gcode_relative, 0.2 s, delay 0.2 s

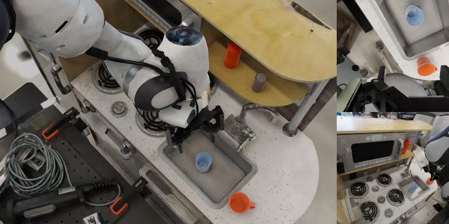R 524 -134 191, -9 -27 -96, 91 -41 3, 78. Camera 229 -361 1155, 29 32 -90, 74 -67 0

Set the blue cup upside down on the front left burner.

G91 G1 X5.4 Y4.6 Z-25.8 A-1.8 B1.0 C4.2 S78.2
